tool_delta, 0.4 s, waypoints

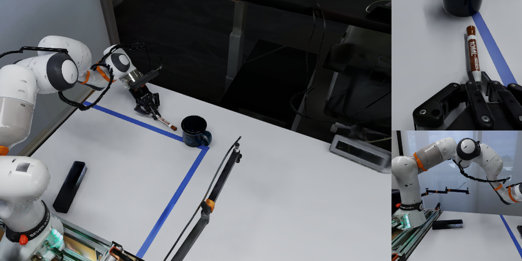R -174 1108 1063, 54 69 -48, -65 -2 -76, 18. Camera 1123, 0 75 66, 100 0 0

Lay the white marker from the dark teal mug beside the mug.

R507501486500500500560
